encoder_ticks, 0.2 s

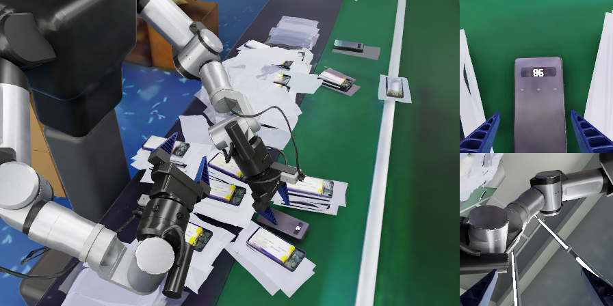R joints -36 -50 35 -58 -158 96 28, 328 -129 322, -19 98 10, -63 -20 75, 88. L joints -59 12 -57 -53 22 53 37, 529 1 44, 56 -10 -82, -18 -98 -1, 77. Camera 643 -741 905, -25 71 -66, 94 34 0
1633,1483,2446,1384,254,3141,2370,88,1372,2182,1396,1444,2302,2654,2470,77

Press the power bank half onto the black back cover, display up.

1633,1483,2446,1384,254,3141,2370,88,1363,2223,1411,1337,2318,2731,2464,77
